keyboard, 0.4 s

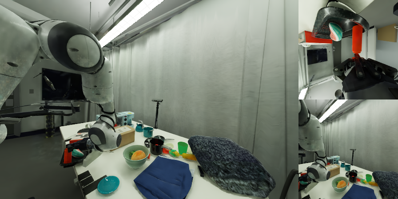R -488 326 562, -96 21 16, -18 -4 -98, 5. Camera 449, 0 4 100, 100 -3 0

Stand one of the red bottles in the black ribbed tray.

> f6 s1 x5
